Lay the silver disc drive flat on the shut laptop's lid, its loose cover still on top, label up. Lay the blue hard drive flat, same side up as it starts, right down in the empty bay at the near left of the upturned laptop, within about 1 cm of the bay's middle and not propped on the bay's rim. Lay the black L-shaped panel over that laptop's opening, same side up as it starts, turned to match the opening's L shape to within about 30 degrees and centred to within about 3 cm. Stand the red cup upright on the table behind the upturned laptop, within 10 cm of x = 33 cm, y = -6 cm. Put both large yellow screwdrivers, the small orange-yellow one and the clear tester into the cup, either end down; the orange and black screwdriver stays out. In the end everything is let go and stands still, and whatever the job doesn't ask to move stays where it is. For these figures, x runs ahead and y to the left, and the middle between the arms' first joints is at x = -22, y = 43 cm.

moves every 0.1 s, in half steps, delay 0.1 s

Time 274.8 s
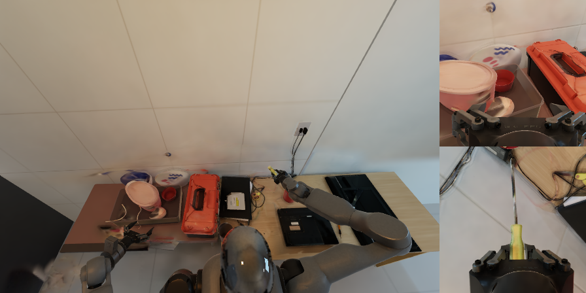C547 R592744425489550586419546463024e644666294 L398753339524556579596500471104e413726198

R601450513512546541490e538566450
R574466506508534532490e524550465
R546484504505520518490e513532481
R518492503502508506490e506512494
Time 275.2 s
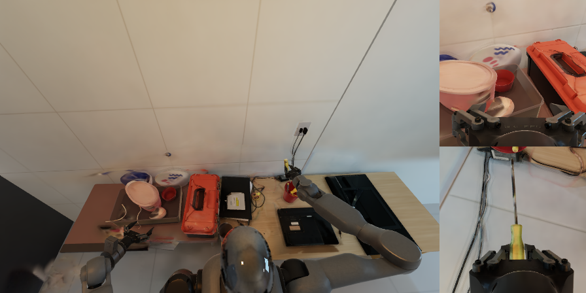C547 R606737426501544590404527488024e650677286 L398753339524556579596500471104e413726198

R506496502
R502496502
hold
hold
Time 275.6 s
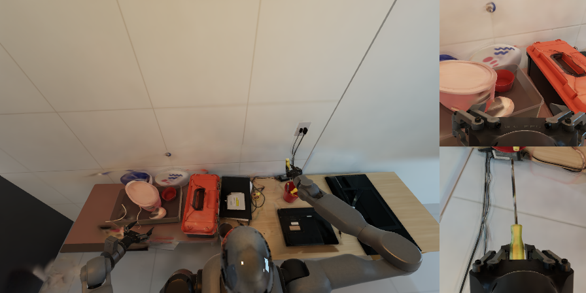C547 R607737426502544590404526489024e651679286 L398753339524556579596500471104e413726198

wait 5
R506520500e502506502
R520570499e503518510
R535634488500502500490e505532516
R544680466e507544518
R541688446e507546514
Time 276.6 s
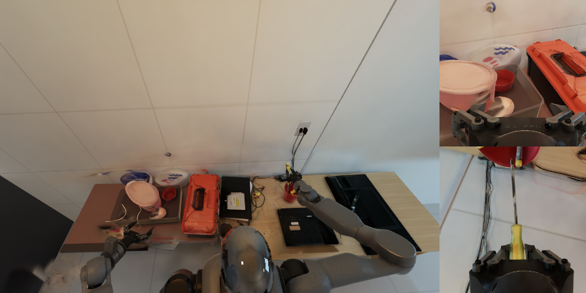C547 R612758425502542591404527490024e651683288 L398753339524556579596500471104e413726198

R535660438e506538508
R524608451494500500490e504524502
R509548476e502510498
R500506496
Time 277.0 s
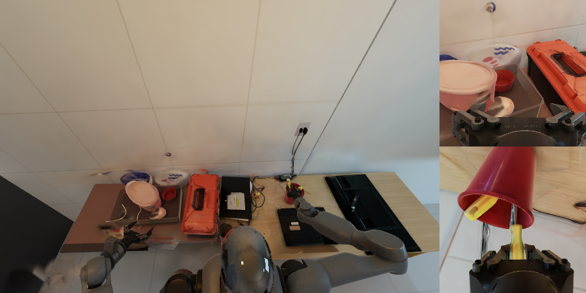C547 R617780416502544590404526489024e652688289 L398753339524556579596500471104e413726198

hold
hold
hold
R498488494502498500517
R499478488500498500517
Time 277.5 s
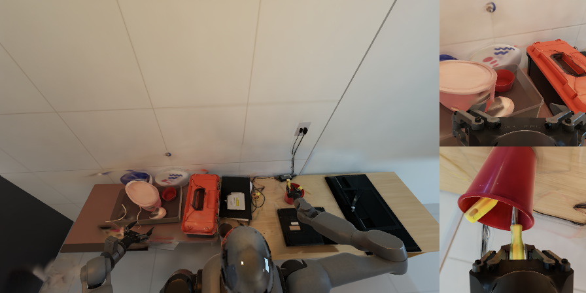C547 R618779416502544590404527489025e653691286 L398753339524556579596500471104e413726198

R497476484500500502515
R494478490502500502505
R492478494
R494472500e501600438
